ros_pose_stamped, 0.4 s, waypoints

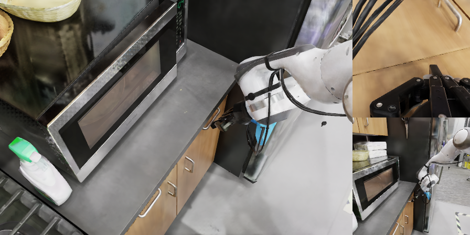R 653 -61 -111, 40 50 -76, -45 84 31, 0. Camera 198 350 904, 46 -26 -85, -50 -87 0
pose: {position: {x: 0.6535, y: -0.0605, z: -0.1109}, orientation: {x: -0.182, y: 0.922, z: 0.220, w: 0.263}}
gripper: {position: 0.0000}

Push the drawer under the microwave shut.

pose: {position: {x: 0.6617, y: -0.0541, z: -0.1102}, orientation: {x: -0.179, y: 0.920, z: 0.229, w: 0.263}}
